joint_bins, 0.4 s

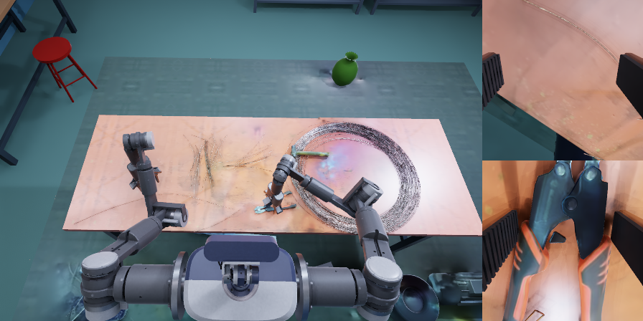R joints -37 77 28 -89 53 105 -55, 408 -153 12, 0 -1 -100, 89 46 -1, 63. L joints -129 -104 89 -103 22 146 -31, 447 420 144, -8 1 -100, 64 -76 -6, 74. Camera -85 7 1345, 49 0 -87, 1 -100 1

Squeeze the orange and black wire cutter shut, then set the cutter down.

127 128 128 128 127 127 128 255 128 128 128 128 128 128 128 253
